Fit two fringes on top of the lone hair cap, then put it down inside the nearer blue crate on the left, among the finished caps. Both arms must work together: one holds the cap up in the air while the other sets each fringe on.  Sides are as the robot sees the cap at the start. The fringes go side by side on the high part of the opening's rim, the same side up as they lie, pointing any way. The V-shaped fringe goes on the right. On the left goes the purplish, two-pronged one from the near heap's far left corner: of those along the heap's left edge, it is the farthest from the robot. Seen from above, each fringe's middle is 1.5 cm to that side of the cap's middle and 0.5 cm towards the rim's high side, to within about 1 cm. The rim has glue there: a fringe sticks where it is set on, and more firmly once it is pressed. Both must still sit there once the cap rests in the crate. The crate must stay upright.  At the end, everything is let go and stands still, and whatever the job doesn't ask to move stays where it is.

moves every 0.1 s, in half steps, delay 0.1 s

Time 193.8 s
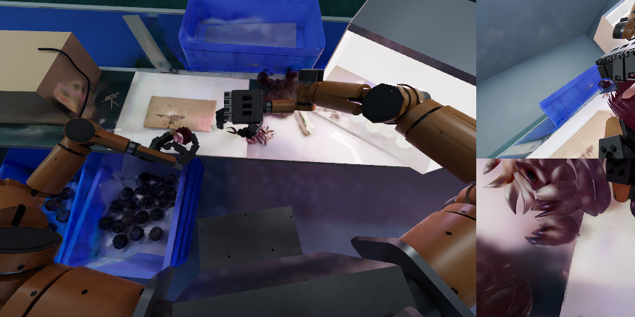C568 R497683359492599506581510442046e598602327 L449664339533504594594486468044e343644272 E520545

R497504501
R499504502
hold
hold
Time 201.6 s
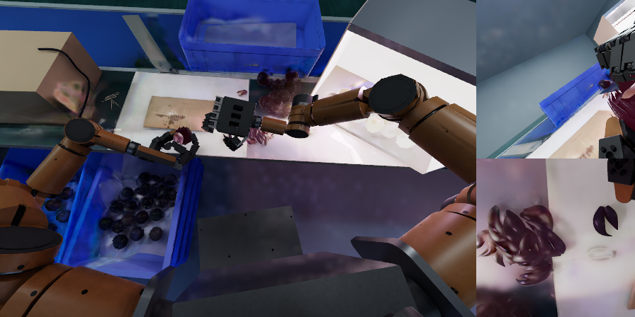C568 R484675347487599510571516432059e597598327 L449664339533504594594486468044e343644272 E520545

R492492507506468501500
R491494504506466501500
R495498504504482500500
R498500504
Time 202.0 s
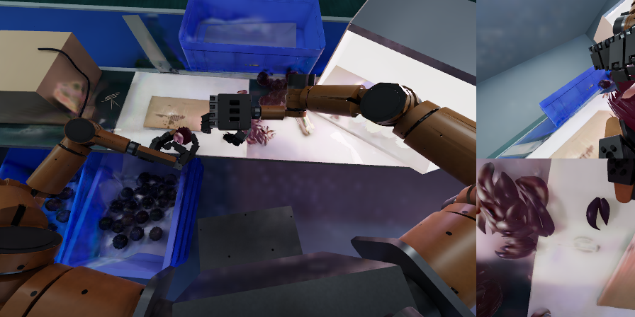C568 R482674348484598510582519446059e594599325 L449664339533504594594486468044e343644272 E520545

hold
hold
R510504503502498501500
R517508507502494501500
R519508507
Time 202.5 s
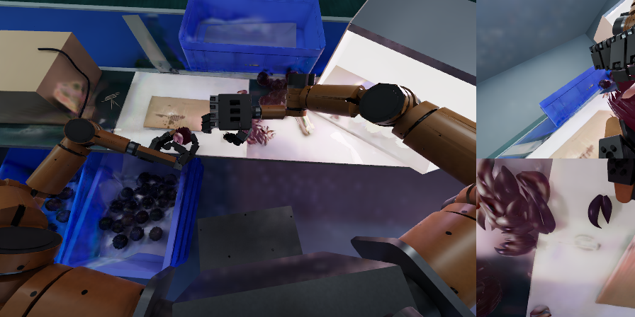C568 R484675348484598510583519448059e595600325 L449664339533504594594486468044e343644272 E520545

R516506508500496500500
R514506507
R512508506501496498500
R512506504
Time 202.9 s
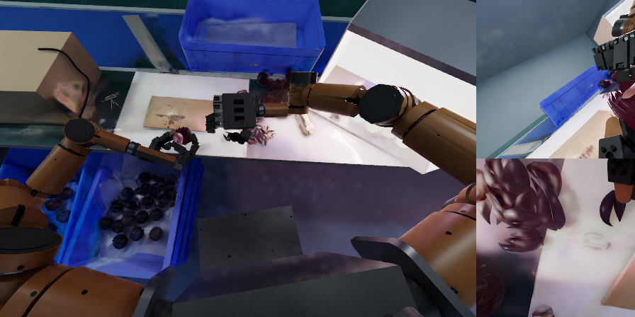C568 R487676350484598510585519451059e596602326 L449664339533504594594486468044e343644272 E520545

R509506505502498501500
R508506502
R508506502500498500500
R505506503
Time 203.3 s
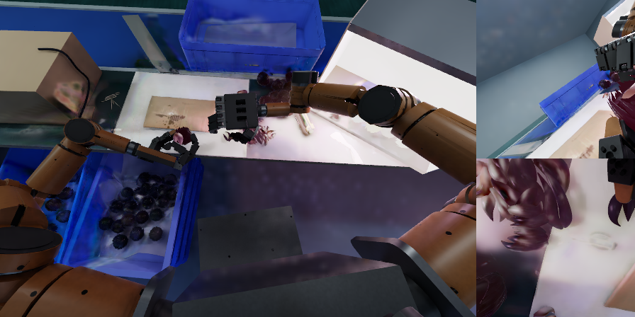C568 R489677350483598510586519452059e596603326 L449664339533504594594486468044e343644272 E520545

R505506503
R506506501500498500500
R505504503
R504504502
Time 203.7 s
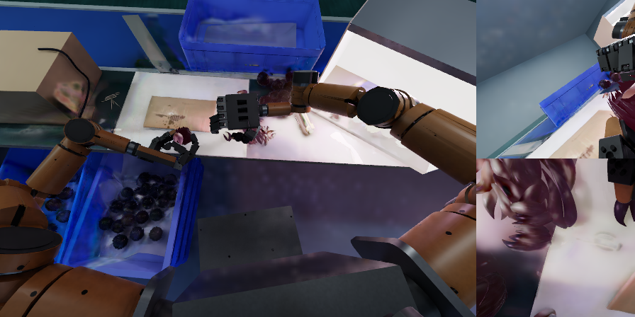C568 R490678351483598510586519453059e596605326 L449664339533504594594486468044e343644272 E520545

hold
R502504501
R500504500
R500504500
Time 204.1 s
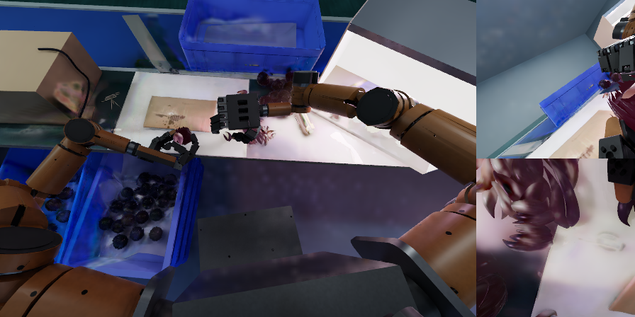C568 R490679351483598510586519453059e596605326 L449664339533504594594486468044e343644272 E520545

R500504500
R500506500
R500506500
R500504500
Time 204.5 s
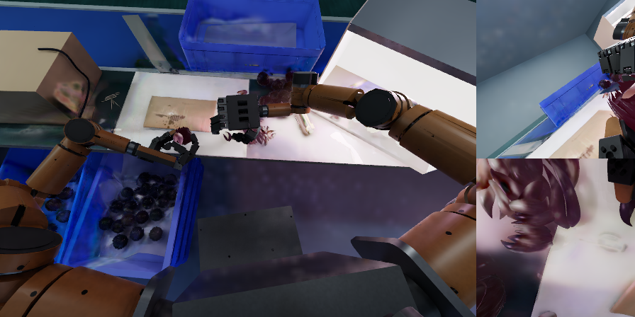C568 R490680351483598510586519453059e596606326 L449664339533504594594486468044e343644272 E520545

R501504498
R501504498
R500504500
R500504500
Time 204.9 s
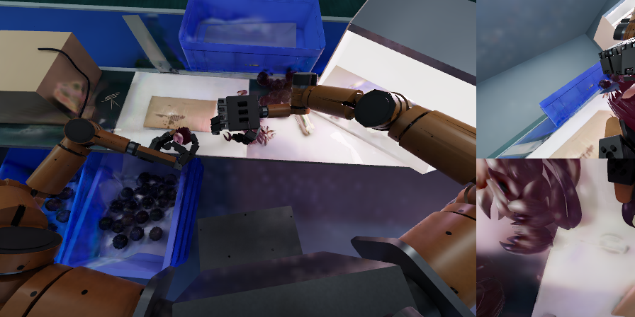C568 R490681351483598510586519453059e596607326 L449664339533504594594486468044e343644272 E520545

hold
hold
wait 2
R500502500
R500504500
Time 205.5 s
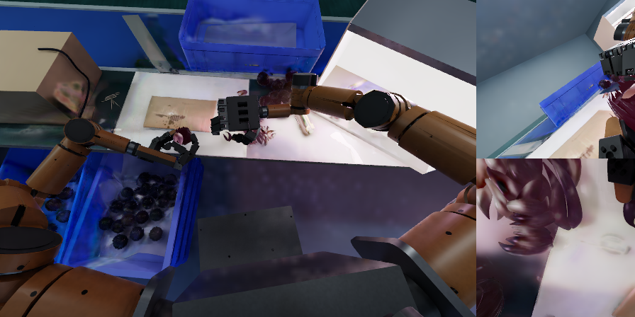C568 R490681351483598510586519453059e596608326 L449664339533504594594486468044e343644272 E520545

R500504500
hold
R500504500
R500504500
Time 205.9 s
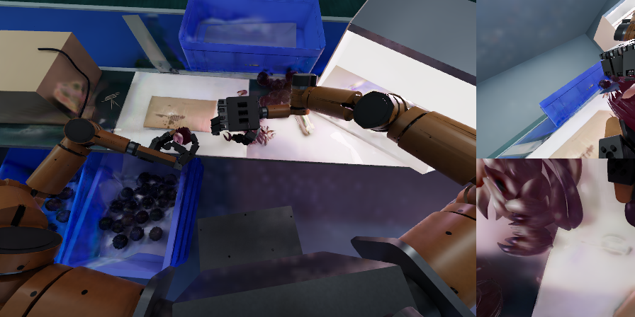C568 R490682351483598510586519453059e596608326 L449664339533504594594486468044e343644272 E520545

R500504500
R500506500
R500506500
R500500500
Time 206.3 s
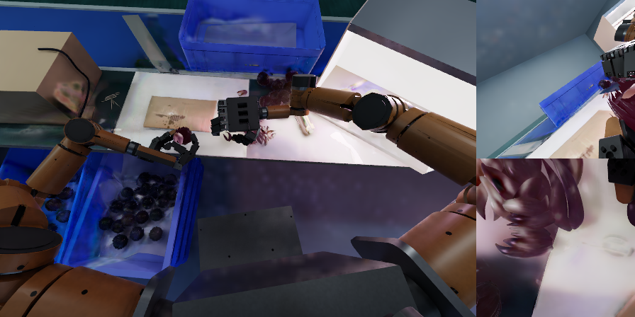C568 R490683351483598510586519453059e595609325 L449664339533504594594486468044e343644272 E520545

R500500500
hold
R500500500
R503498499
R503496499
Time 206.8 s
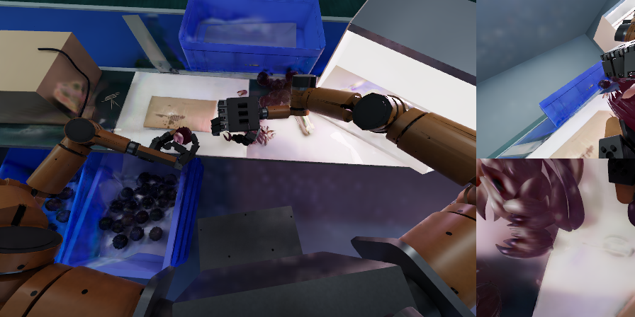C568 R491683351483598510586519453059e596609325 L449664339533504594594486468044e343644272 E520545

hold
hold
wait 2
R499502502500500500489
R499502502500500500489
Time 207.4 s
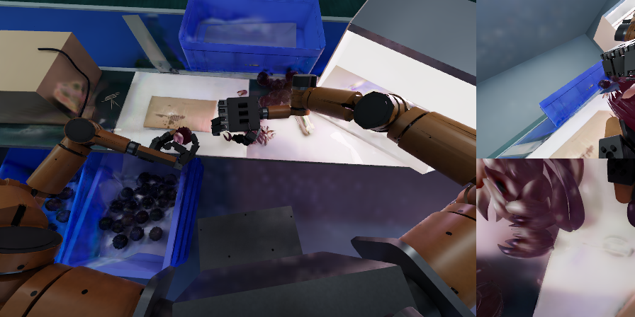C568 R491683351483598510586519453048e596609326 L449664339533504594594486468044e343644272 E520545

R497504501
R497502501
hold
hold
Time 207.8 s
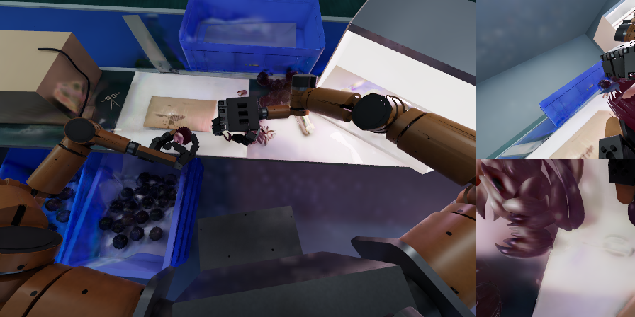C568 R490683351483598510586519453048e595609325 L449664339533504594594486468044e343644272 E520545

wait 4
R500502500500500500491
R500504500500500500491
R500506500
hold
hold
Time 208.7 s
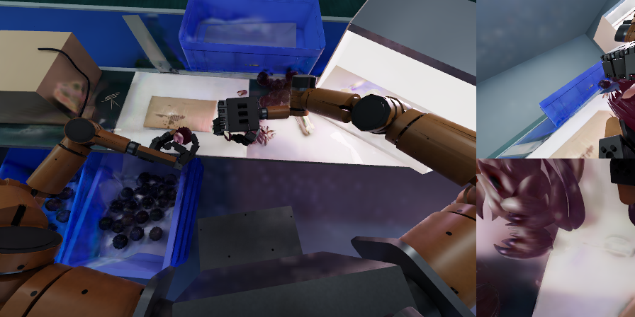C568 R490684351483598510586519453038e595610325 L449664339533504594594486468044e343644272 E520545

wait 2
R500502500500500500492
R500504500500500500492
R500504500
hold
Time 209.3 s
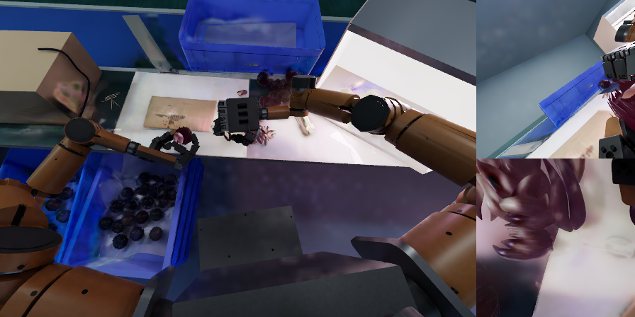C568 R490684351483598509586519453031e595611325 L449664339533504594594486468044e343644272 E520545

hold
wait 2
R502502501500500500493
R502504501500500500493
hold
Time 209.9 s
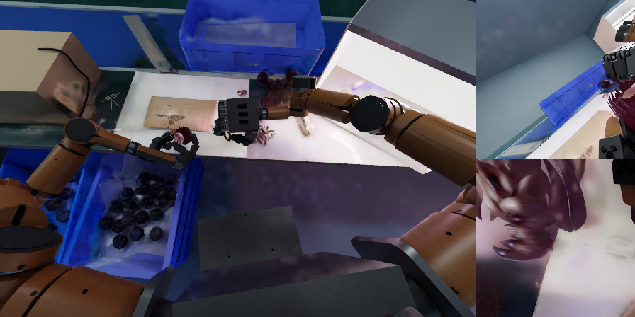C568 R491685351483598509586519453023e595611325 L449664339533504594594486468044e343644272 E520545

hold
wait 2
R500496500
R500492500
R499486502
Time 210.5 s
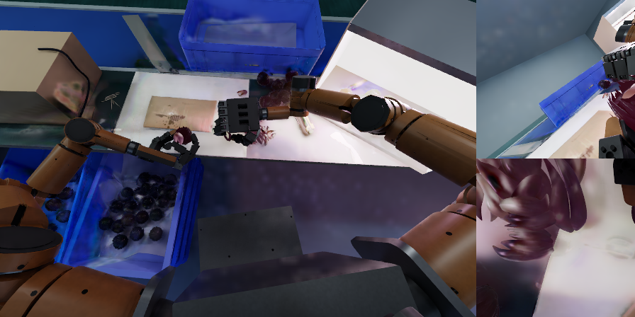C568 R491684351483598509586519453023e595610325 L449664339533504594594486468044e343644272 E520545

R499482502
R500476500
R500472500
R499482502
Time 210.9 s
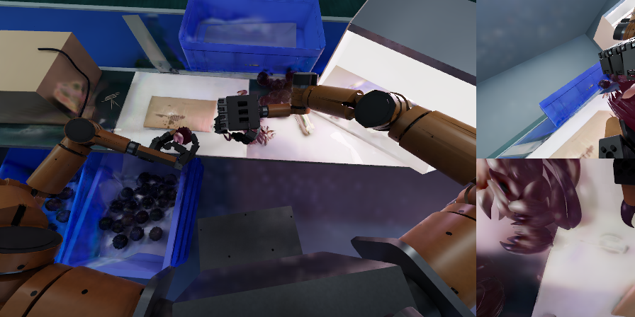C568 R490679351483598509586519453023e596606326 L449664339533504594594486468044e343644272 E520545

R499496502
hold
hold
hold
R500496500500500500540
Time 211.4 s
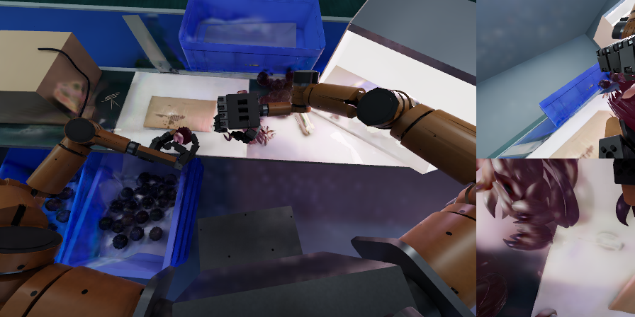C568 R490678351483598510586519453023e596605326 L449664339533504594594486468044e343644272 E520545

R500494500500500500540
R493496505500506500516
R486498509500510500505
R487496507499508502500
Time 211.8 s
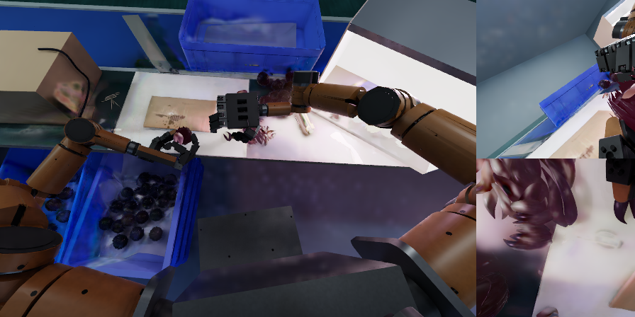C568 R489678352484598510584519449069e596604326 L449664339533504594594486468044e343644272 E520545

R487496507499508502500
R490498506500508500500
R494498503
R494498503500506500500
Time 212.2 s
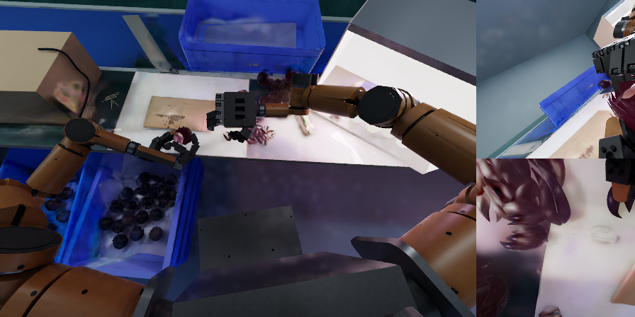C568 R487677354484598511581520445069e596603326 L449664339533504594594486468044e343644272 E520545

R490500506502508501500
R491498504499506502500
R494500503500506500500
R494500503
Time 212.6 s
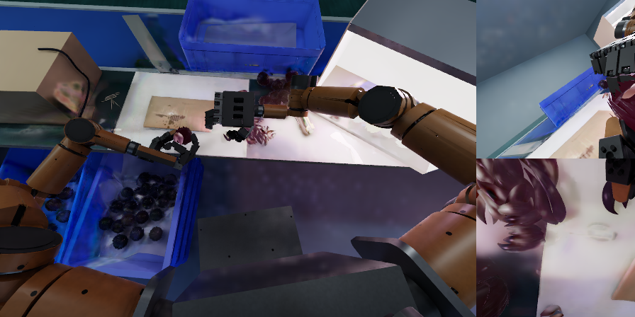C568 R485677355484598513578520441069e596603326 L449664339533504594594486468044e343644272 E520545

R494498503499504502500
R494498503
R495500502498504499500
R496500503
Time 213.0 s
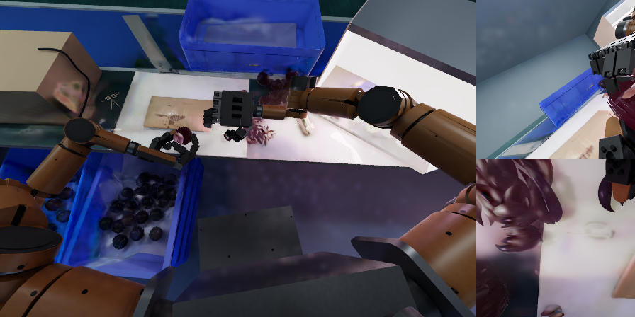C568 R484677356484598513576520439069e595603326 L449664339533504594594486468044e343644272 E520545

R497498501500502500500
R497500501
R497502501
R499504502
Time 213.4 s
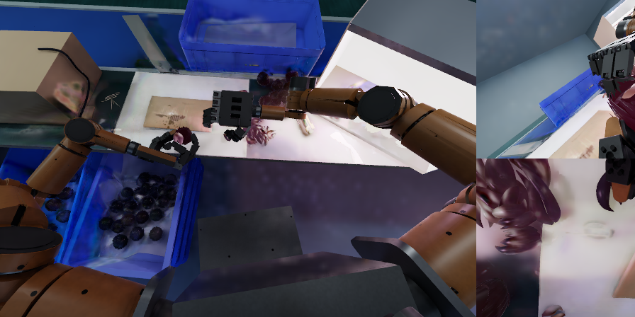C568 R483677356484598513576520438069e595603326 L449664339533504594594486468044e343644272 E520545

R500504500
R498504499
R497504501
R499506502
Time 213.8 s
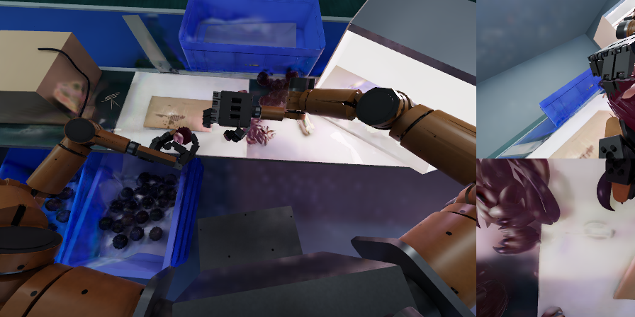C568 R483678356484598513576520438069e595604325 L449664339533504594594486468044e343644272 E520545

R500506500
hold
hold
hold
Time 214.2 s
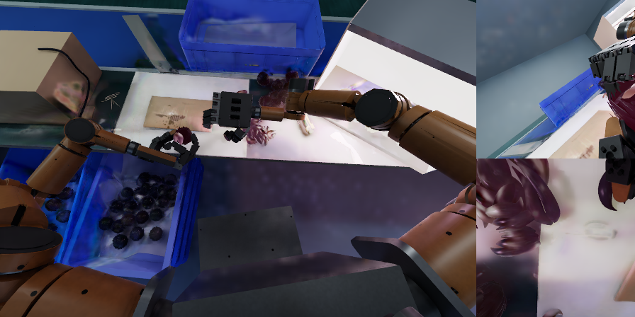C568 R483679356484598513576520438069e595605325 L449664339533504594594486468044e343644272 E520545

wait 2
R500502500
R500504500
R500504500
R500504500
R500504500
R500504500
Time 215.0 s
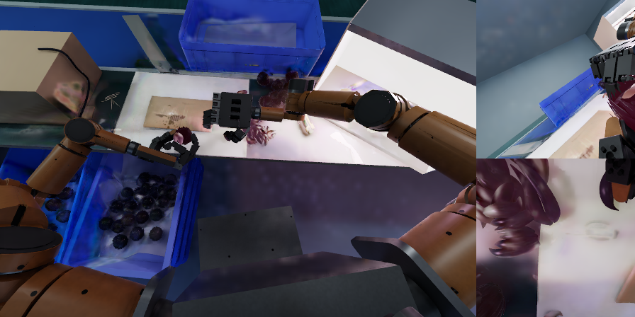C568 R483680356484598513576520438069e594606325 L449664339533504594594486468044e343644272 E520545

R500504500
R500506500
R500500500
R500500500
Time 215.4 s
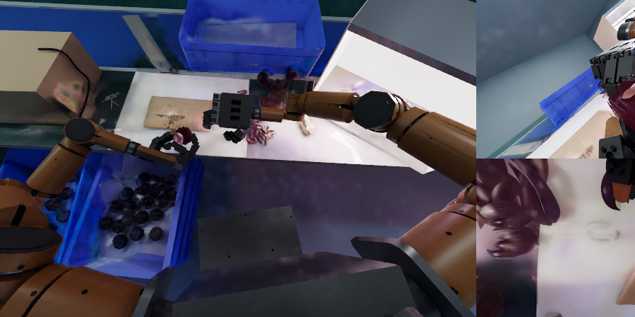C568 R483681356484598513576520438069e594606325 L449664339533504594594486468044e343644272 E520545

hold
hold
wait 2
R505500503500508500500
R511500506500516500500
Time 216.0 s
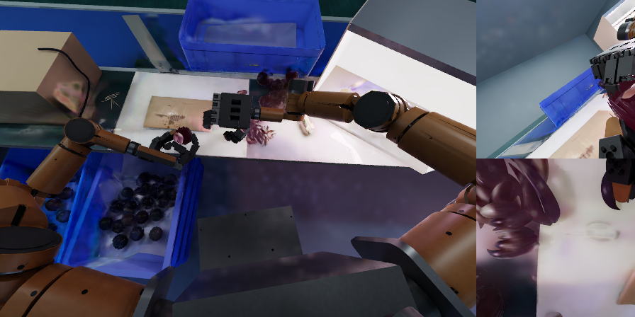C568 R483681356485598514574521436069e595606326 L449664339533504594594486468044e343644272 E520545

R512500504497518501500
R512500504497518501500
R512500504498518499500
R512500502498520499500
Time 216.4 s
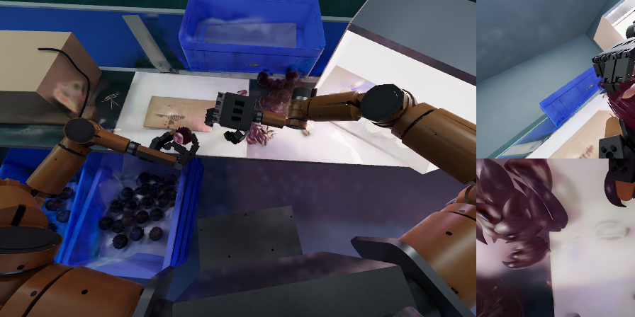C568 R486681358487598516564521426069e599604328 L449664339533504594594486468044e343644272 E520545

R512498502499518502500
R512500502497518501500
R512502502498518499500
R513500500499518502500
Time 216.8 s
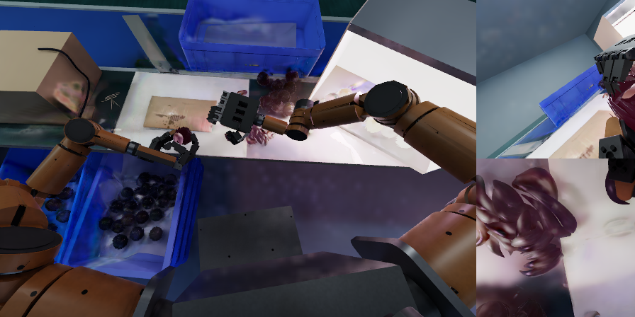C568 R489680359490598518551521417069e602604330 L449664339533504594594486468044e343644272 E520545

R513500500497518501500
R512502499498518499500
R512502499500518500500
R511502497497516501500
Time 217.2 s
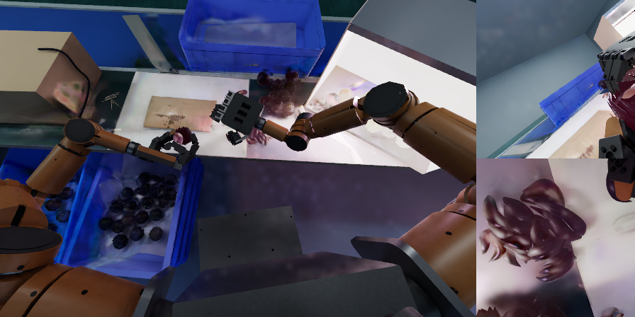C568 R492680359492598520540521411069e602605330 L449664339533504594594486468044e343644272 E520545

R506502497497510501500
R505502498500510500500
R509500500500512500500
R508500497497510501500
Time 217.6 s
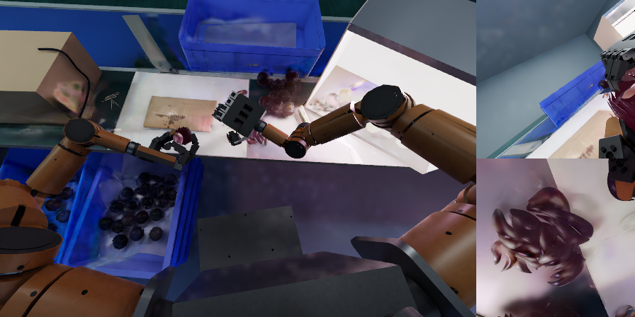C568 R493681359494598520531521407069e600607329 L449664339533504594594486468044e343644272 E520545

R507500499500510500500e487498491
R505500498500510500500e485500490
R505500498500510500500
R505502498500508500500
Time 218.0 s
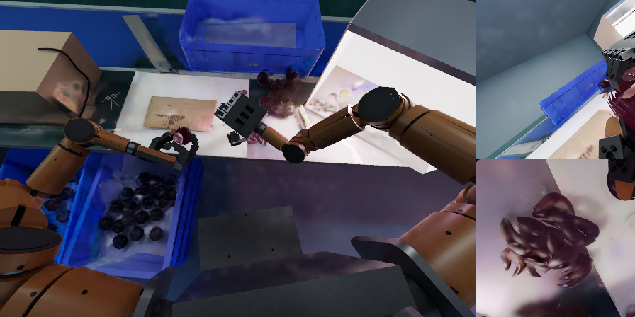C568 R495680359495598520524521405069e598607328 L449664339533504594594486468044e343644272 E520545

R504502497500506500500
R504500497500508500500
R504500497500508500500
R504500497497506501500
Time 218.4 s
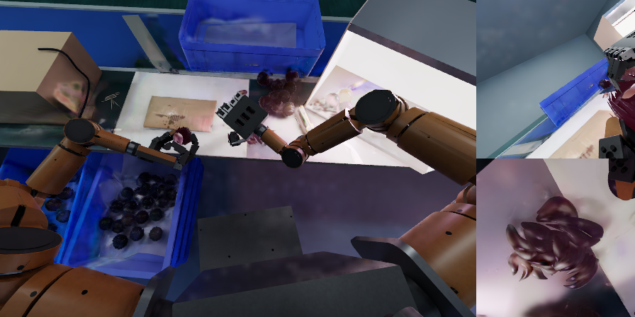C568 R496680359496598521518521404069e597609327 L449664339533504594594486468044e343644272 E520545

R505500498497506501500
hold
R503502499500504500500
R504500500500506500500
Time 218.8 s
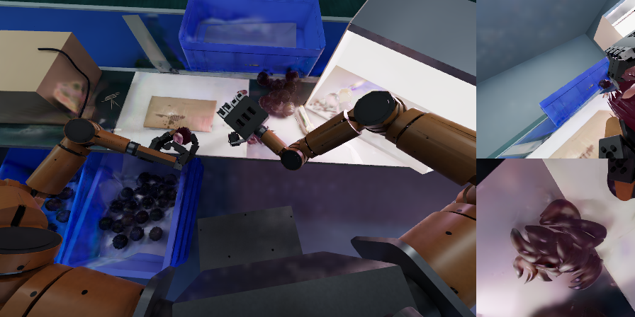C568 R497680359497598520514520403069e596609326 L449664339533504594594486468044e343644272 E520545

R504500497500506500500
R504500497500506500500
R504500497500506500500
R503500499500506500500
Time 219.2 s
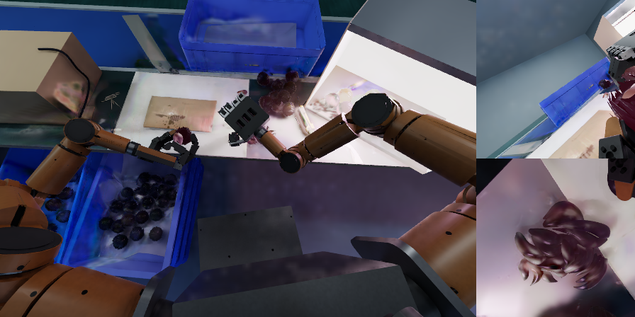C568 R498680359498598520510521403069e595610326 L449664339533504594594486468044e343644272 E520545

hold
hold
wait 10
R500496500500500500490
R500492500500500500490
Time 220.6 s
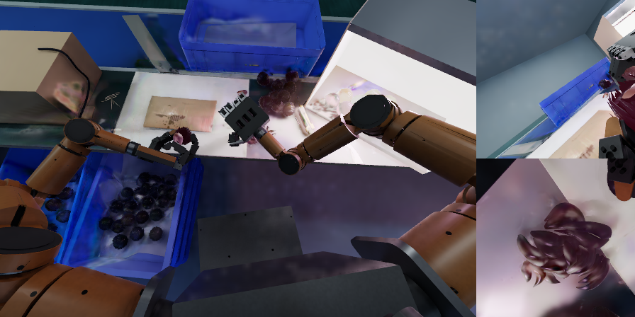C568 R498680358498598520509520402059e594610325 L449664339533504594594486468044e343644272 E520545

R498480499
R497470496
R495478493500486500500
R494490490500474500500
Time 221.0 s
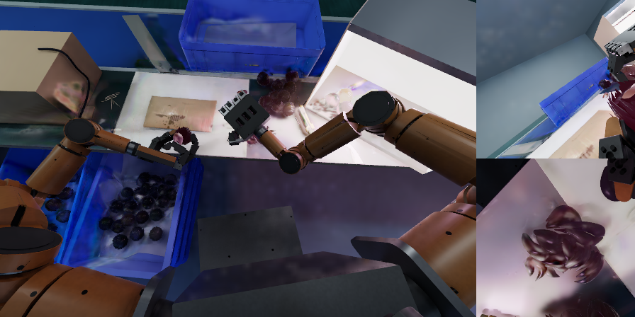C568 R497676357497598520514520403059e597606327 L449664339533504594594486468044e343644272 E520545

R495494493500470500500
R492496489500464500500
R494496490503464499500
R494496490503468499500e517468507
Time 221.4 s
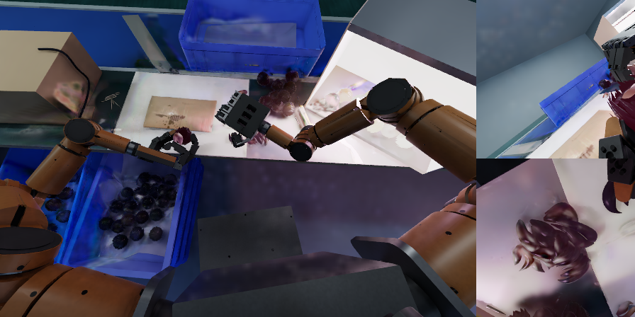C568 R495675353492598518539520410059e603600331 L449664339533504594594486468044e343644272 E520545

R497496496501482498500e504476500
R496496498501482498500
R492498489500474500500
R496498495503480499500
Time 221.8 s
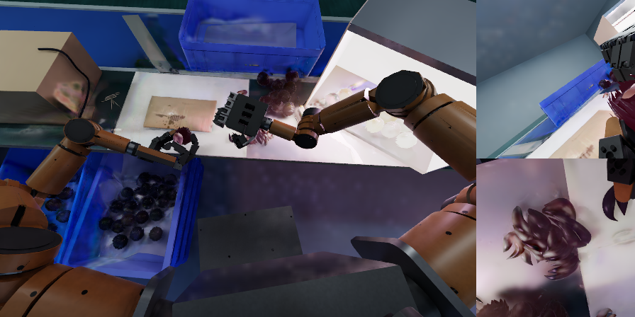C568 R493675351489598515555519419059e605596332 L449664339533504594594486468044e343644272 E520545

R496498495503482499500
R494498495500480500500
R494498495500482500500
R496498495503484499500
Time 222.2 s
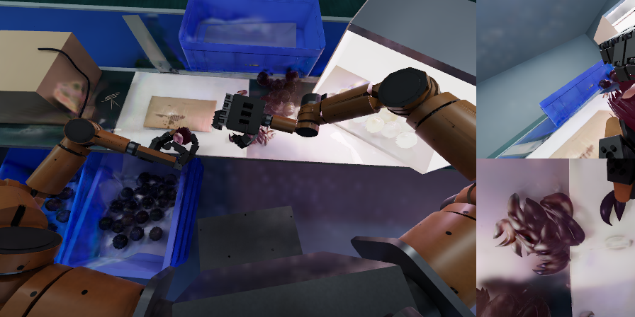C568 R492674349487598513567519428059e605595331 L449664339533504594594486468044e343644272 E520545

R496498495503486499500
R495498497502486501500
R497498496500488500500
R497500496501490498500
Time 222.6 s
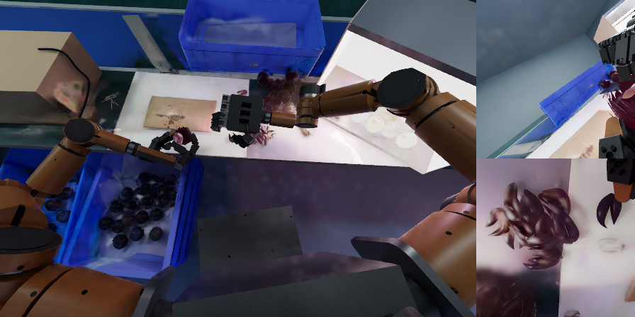C568 R491674348486598512573519435059e604595331 L449664339533504594594486468044e343644272 E520545

R496498495502490501500
R497498496502490501500
R498500499500492500500
R498500499500494500500
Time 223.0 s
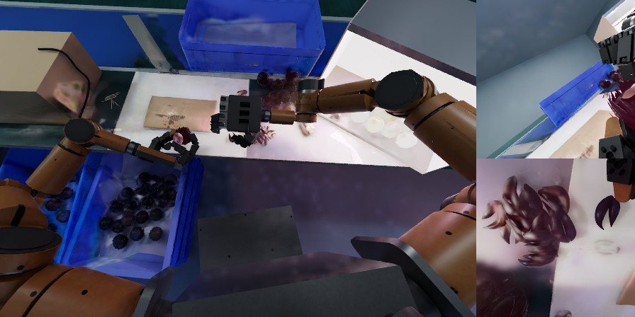C568 R491674347484598511578519440059e602595330 L449664339533504594594486468044e343644272 E520545

R497500496501494498500
R497500496501492498500
R497500496500492500500
R498500499502492501500
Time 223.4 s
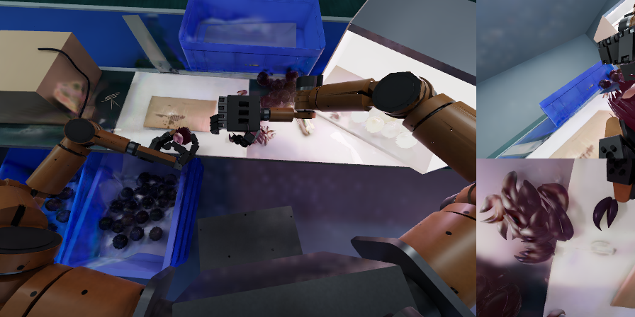C568 R490674347484598510581519445059e601595329 L449664339533504594594486468044e343644272 E520545

R499500497500492500500
R497500496500492500500
R497500496502492501500
R497500496500492500500
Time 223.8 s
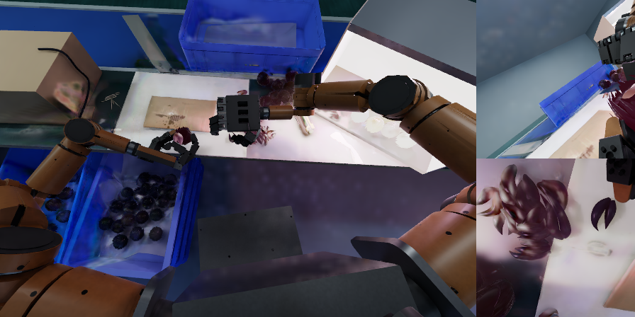C568 R490674346483598510584519450059e599597328 L449664339533504594594486468044e343644272 E520545

hold
hold
hold
hold
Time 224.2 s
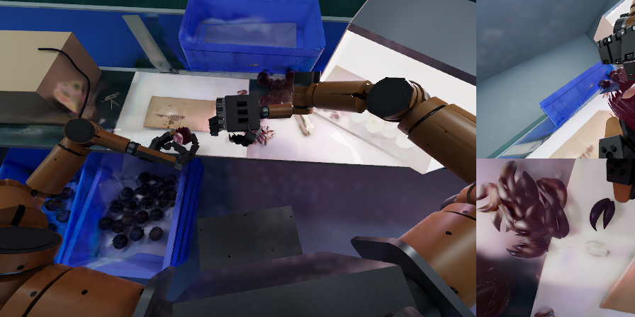C568 R489674345483598509585519452059e598598328 L449664339533504594594486468044e343644272 E520545

hold
hold
R507504504501498498500
R512508506499496497500
R513508509
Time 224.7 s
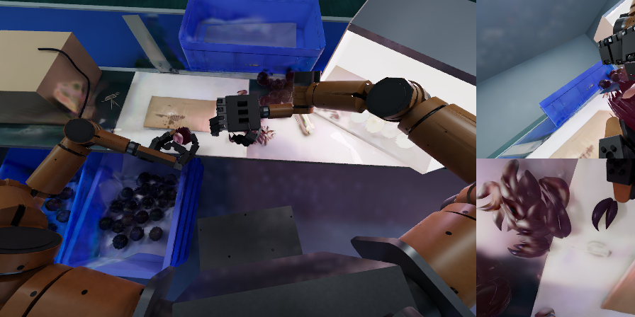C568 R491675346484598508586518453059e598598328 L449664339533504594594486468044e343644272 E520545

R511508508501496498500
R511508506
R511506506499498497500
R509506505
